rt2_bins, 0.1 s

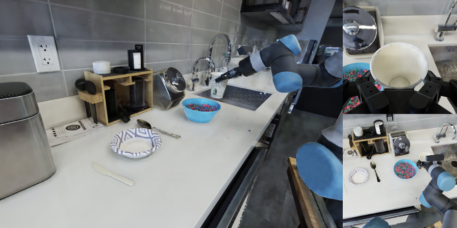R 461 -340 318, 78 -26 -57, -32 -95 0, 79. Camera 363 477 476, 36 -84 -41, -91 -41 5

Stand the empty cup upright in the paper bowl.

0 127 144 138 128 128 131 19
